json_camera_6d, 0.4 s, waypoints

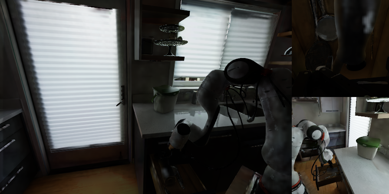R 153 435 820, -13 78 61, -99 -4 -16, 88. Camera 475, 3 -96 -29
{"arm": {"position": [0.153, 0.435, 0.820], "rotation": [0.098, 0.620, -0.778, -0.987, -0.039, -0.156], "gripper": 0.088}}

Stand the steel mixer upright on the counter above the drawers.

{"arm": {"position": [0.142, 0.513, 0.881], "rotation": [0.098, 0.619, -0.779, -0.987, -0.038, -0.155], "gripper": 0.088}}
